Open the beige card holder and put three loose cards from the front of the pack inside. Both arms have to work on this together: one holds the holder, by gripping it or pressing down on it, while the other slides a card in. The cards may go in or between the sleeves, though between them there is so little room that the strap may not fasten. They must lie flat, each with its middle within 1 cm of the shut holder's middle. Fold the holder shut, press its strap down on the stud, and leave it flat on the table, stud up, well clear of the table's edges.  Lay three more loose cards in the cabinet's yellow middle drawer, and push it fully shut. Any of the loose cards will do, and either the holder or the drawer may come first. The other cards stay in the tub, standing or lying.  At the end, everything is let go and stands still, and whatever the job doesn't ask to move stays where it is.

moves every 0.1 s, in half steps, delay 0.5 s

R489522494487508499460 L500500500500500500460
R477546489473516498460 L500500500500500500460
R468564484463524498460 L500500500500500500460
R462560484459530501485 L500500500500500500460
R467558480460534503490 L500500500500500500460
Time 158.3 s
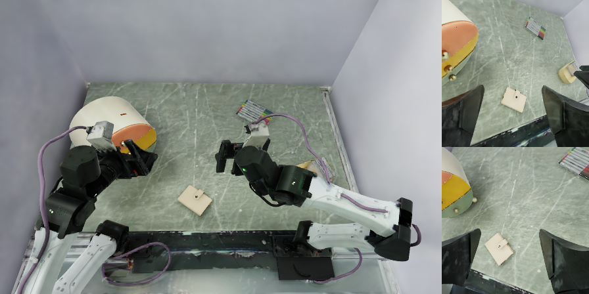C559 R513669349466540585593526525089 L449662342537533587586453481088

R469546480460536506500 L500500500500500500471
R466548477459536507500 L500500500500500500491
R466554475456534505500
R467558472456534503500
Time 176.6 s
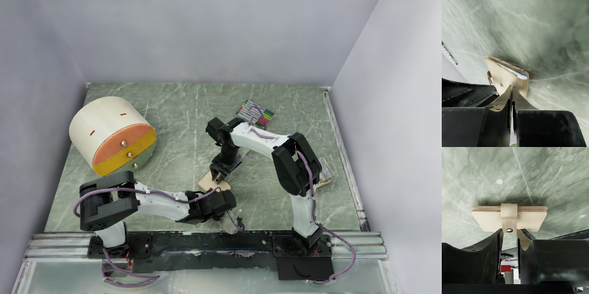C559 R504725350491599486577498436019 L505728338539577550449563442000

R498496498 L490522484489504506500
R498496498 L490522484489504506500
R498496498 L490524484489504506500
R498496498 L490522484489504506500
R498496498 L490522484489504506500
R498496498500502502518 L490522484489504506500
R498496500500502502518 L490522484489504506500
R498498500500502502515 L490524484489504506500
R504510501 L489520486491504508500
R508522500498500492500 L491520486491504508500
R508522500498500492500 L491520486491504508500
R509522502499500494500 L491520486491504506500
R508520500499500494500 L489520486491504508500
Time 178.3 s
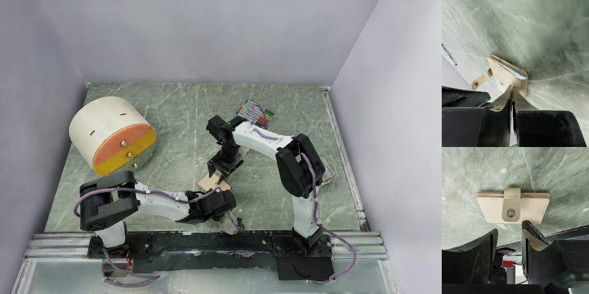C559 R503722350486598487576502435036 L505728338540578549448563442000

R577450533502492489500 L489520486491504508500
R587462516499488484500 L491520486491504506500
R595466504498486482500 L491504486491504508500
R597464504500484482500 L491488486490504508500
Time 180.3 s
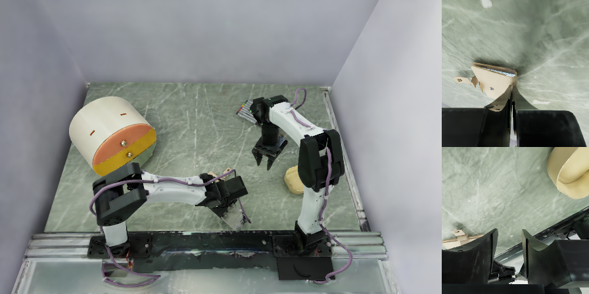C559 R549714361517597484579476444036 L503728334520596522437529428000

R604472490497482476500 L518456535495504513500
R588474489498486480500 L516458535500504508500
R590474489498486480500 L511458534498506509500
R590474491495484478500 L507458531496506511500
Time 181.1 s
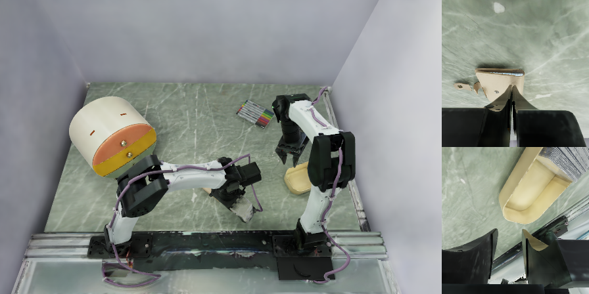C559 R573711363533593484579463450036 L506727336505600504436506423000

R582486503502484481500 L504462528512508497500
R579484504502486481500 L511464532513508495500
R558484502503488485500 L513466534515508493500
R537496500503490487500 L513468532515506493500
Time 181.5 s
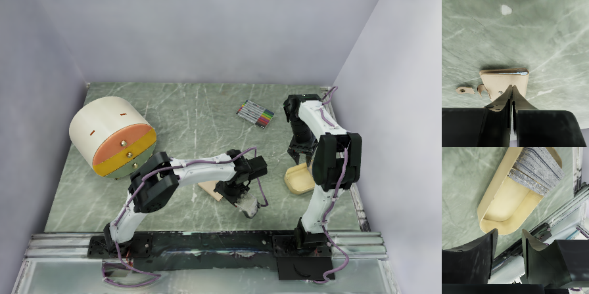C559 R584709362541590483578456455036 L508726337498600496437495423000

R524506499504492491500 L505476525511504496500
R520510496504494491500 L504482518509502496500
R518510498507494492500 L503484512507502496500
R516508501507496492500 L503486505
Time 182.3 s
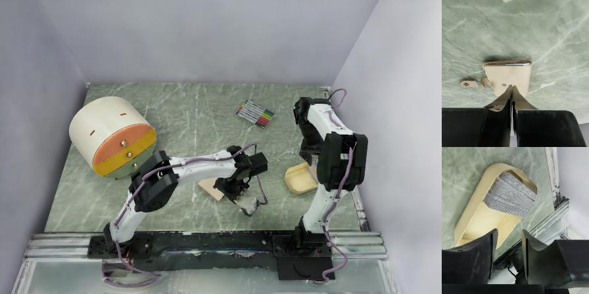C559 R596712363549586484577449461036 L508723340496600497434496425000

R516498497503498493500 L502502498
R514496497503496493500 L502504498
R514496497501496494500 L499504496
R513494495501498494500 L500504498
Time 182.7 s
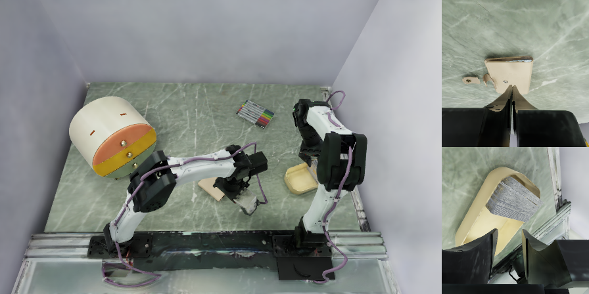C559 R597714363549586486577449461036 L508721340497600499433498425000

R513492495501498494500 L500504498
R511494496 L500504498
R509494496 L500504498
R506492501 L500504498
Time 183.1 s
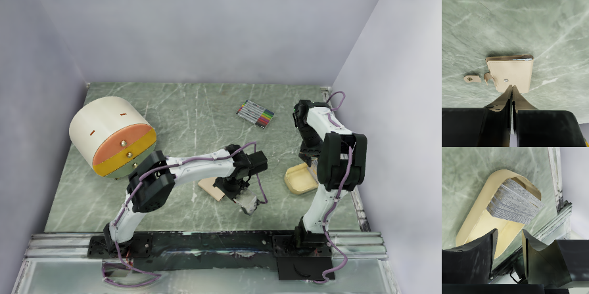C559 R597715363550586486577449461036 L508721340498600499433498425000

R502492502 L500504498
R500494502 L500504498
L500504498
L500504498
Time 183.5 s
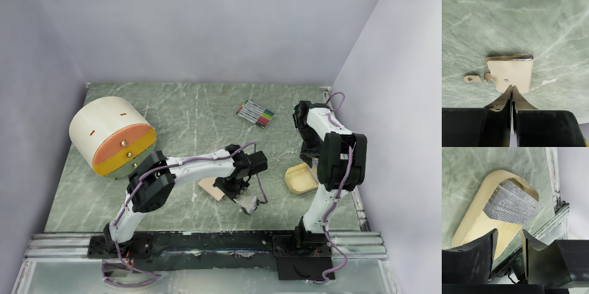C559 R598716363551585486576447462036 L508721340498600499433498425000

L500504498
L500504498
R494510499 L500504498498500500540
R491520496 L500504498498498500540
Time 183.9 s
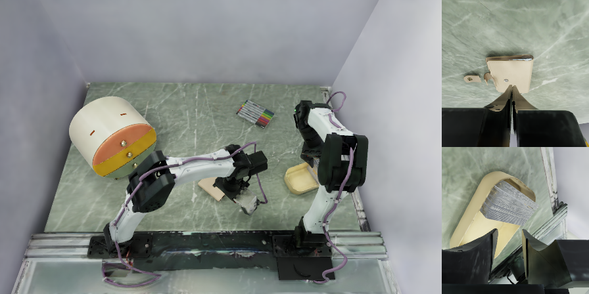C559 R599715363552584487576447462036 L508721340498600499433498425000

R487528495 L500504500498498500540
R482534494 L500504498500500502540
R485526499 L502514502500498500540
R486518503 L505524505500496500532
R488514503 L506534507498496500511
R490512500 L503542505498496502505
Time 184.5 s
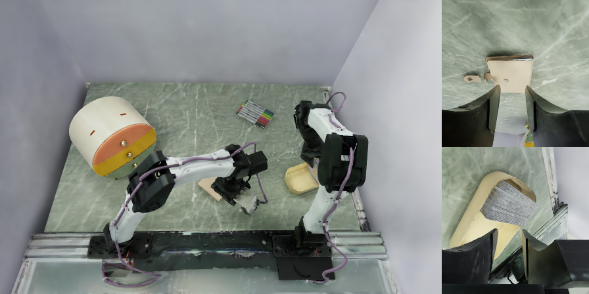C559 R599715362552584487576447462036 L508721340498600499433498425039

R489512498 L499546504
R489512498 L497542503
R489510498 L494538501
R494508499 L494536501
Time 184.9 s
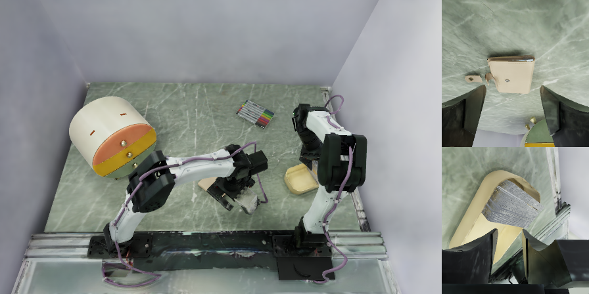C559 R598718362552584487576447462036 L509721341499600500434499425085

R496508499 L494536501
R498506498 L494534501
R498506498 L494528501
R498506498 L492524502
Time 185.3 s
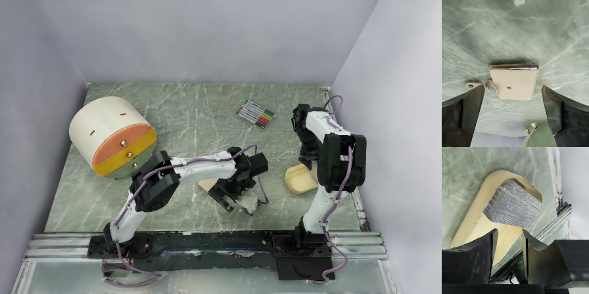C559 R598718362553584487575447461036 L510725341499600500435499424087

R498504498 L492520502
L492518500
L490518500
L490518500497500505500
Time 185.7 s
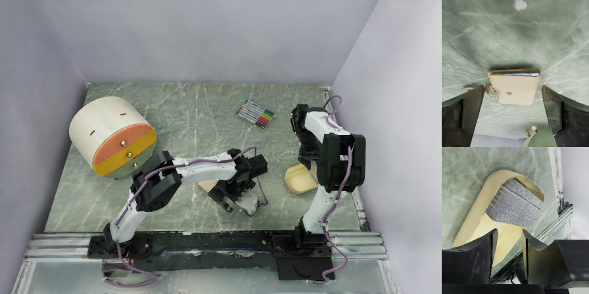C559 R597718362553584488575447461036 L510728341499600500435500424087

L490516500
L492512502
L497504503
hold
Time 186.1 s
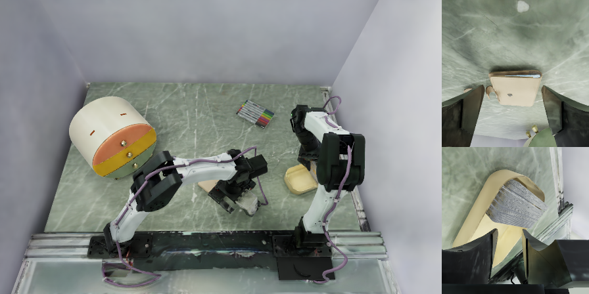C559 R597719362553584487575447461036 L510728341500600500435500424087

hold
hold
hold
hold
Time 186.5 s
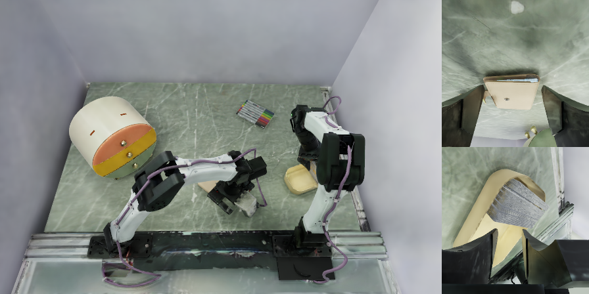C559 R597719362552584487575447461036 L509731341498600499435498424087

R504506499498500500500 L502498500500500500495
R508512500496500501500 L502498500500500500495
R508518498492500500500 L502498500500500500493
R507522496490500500500 L502498500500500500493
R506514499494500499500 L502498500500500500493
R506506501 L502498500500500500493
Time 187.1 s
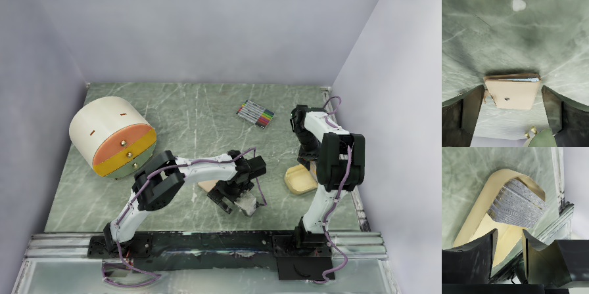C559 R597719362552584487575447461036 L509731341498600499435498424087

R505502503 L502498500500500500493
R505502503 L502498500500500500495
R504502501 L502498500500500500495
R505502503 L504498501500500500506
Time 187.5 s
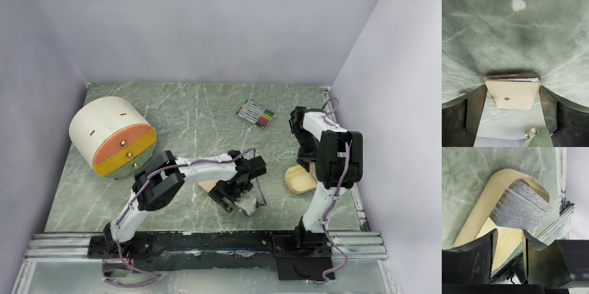C559 R597722361552584484575446463036 L509731341498600499435498424079

R505502503 L502494500512500489500
R503502503 L502490500524500478500
R503502503 L500488498534500470500
R503502503 L500484498540500467500
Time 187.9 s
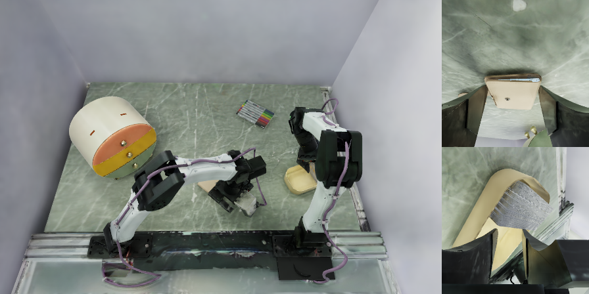C559 R597722361552584483575445464036 L509731341498600499435498424077

R503500503 L502484502542498466500
L500484502544496466500
L498486500544496466500
L498486500543496464500
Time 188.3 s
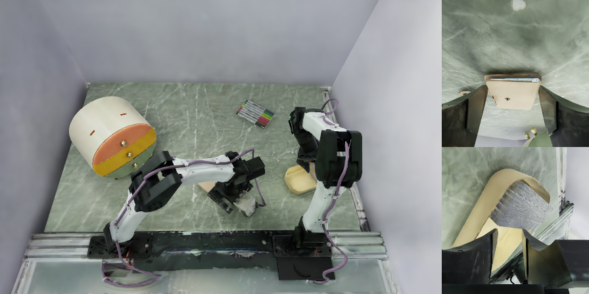C559 R597722361552583483575445464036 L509730341502600504435504424078

L498486500543496464500
L498488500543496464500
L498488500545496462500
L498488500545496462500
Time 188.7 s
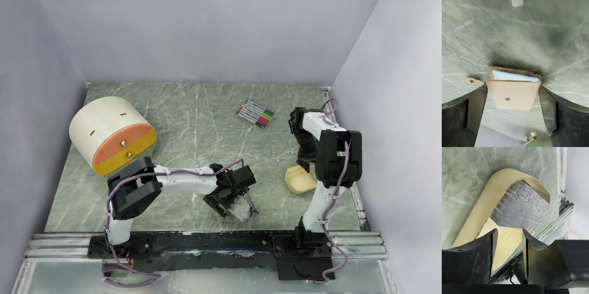C559 R597722361552583483575445464036 L508728340518596522437528428078

L498488500543496460500
L498488500543496460500
L498488498543498460500
L495486497543498460500
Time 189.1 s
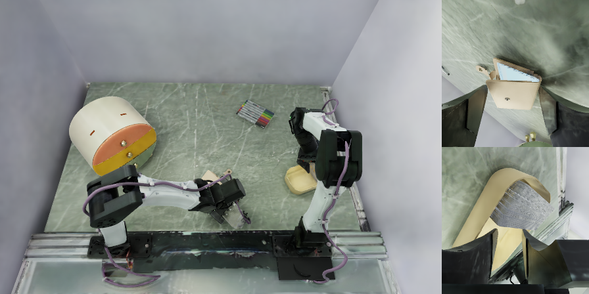C559 R597722361552583482575445464036 L507726339533585540443552437078

L495488495540498459500
L492490493541498461500
L493492495528498469500
L493494495516500480500
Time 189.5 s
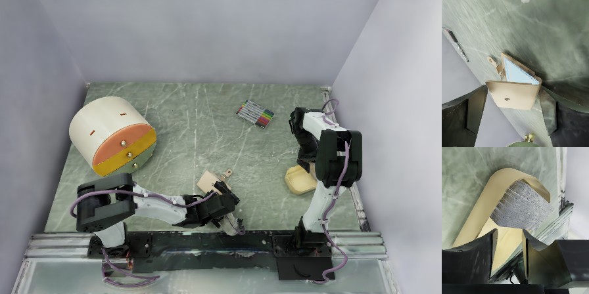C559 R597722361552583482575445464036 L506725338546568557453573450078

L491498496504500491500
L491500496
L492500493
L492500493
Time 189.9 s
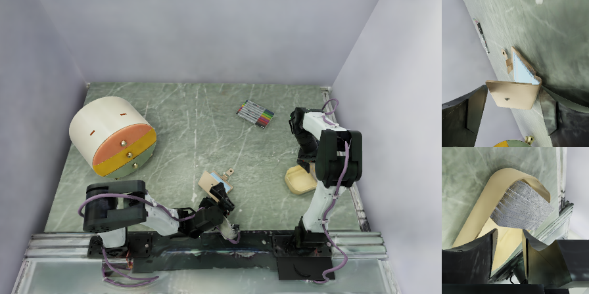C559 R597722361552583482575445464036 L506723338556546569468589467078

L492500493
L493500495
L496500499
L496500499
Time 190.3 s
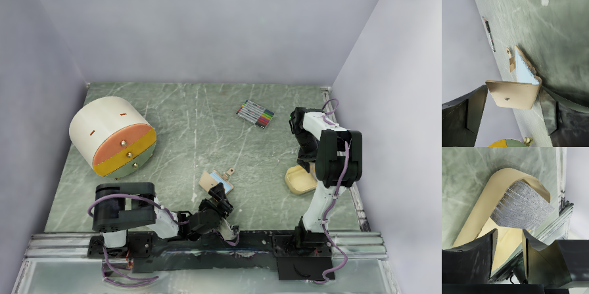C559 R598722361552583482575445464036 L506723338558540571472591471078

L496502499
hold
hold
hold
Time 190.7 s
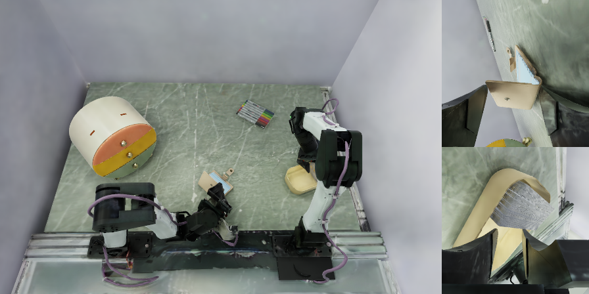C559 R598722361552583483575445464036 L506723337559539571473592471078

hold
R500492502502500502500 L498502500500500500514
R501486504506500501500 L498502500500500500511
R503484505506500501500 L487490486495500505509
R508484507508500500500 L473486469490502512500
R508484507506500501500 L475478469478502521500
R505484505506500501500 L487470478469500525500
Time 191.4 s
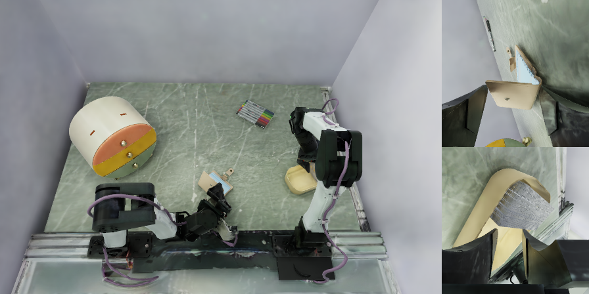C559 R598722361552583483575445464036 L505723337559539571474592471078

R503484503506500501500 L500466492462498531500
R502486502 L508466498458496534500
R502486502 L502474500457496538500
R502486502 L493482497455498540500
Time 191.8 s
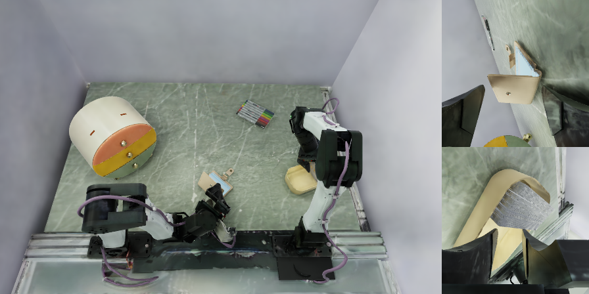C559 R598722361552584483575446463036 L503721334558543569470590469087

R500488500 L494484499454500541500
R499492496 L498484500453500539500
R497498497 L501492504451500539500
R499502494 L502496502451502539500
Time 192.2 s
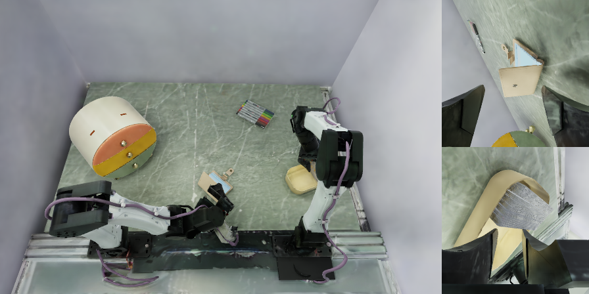C559 R598722362552584483576446463036 L503715332551561561459579455087

R499502494 L503498503453502539500
R499502494 L505496505453502537500
R499502494 L506496507454502534500
R499502494 L504496509456504534500
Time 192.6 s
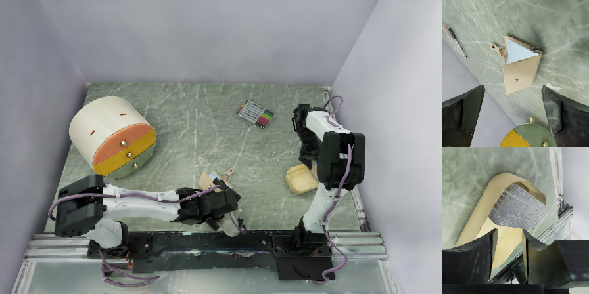C559 R599720363552584487576447461036 L504712333537580546447559439087

R499502494 L501496506465506526500
R499502494 L501496504464506524500
R499502494 L501494504464506524500
R499502494 L508490509469506519500
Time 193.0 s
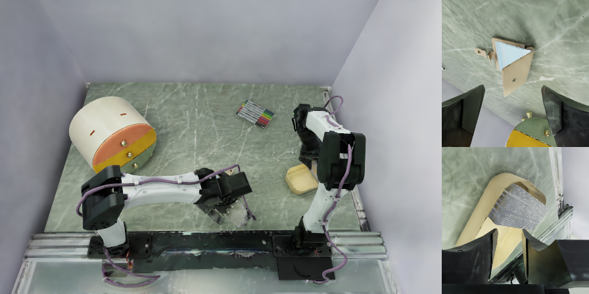C559 R599720363552584487576447461036 L505712334519594527440534428087

R499502496 L504494507478506513500
R499502496 L496494501485506507500
R499502496 L498494500490506502500
L510492506495506497500
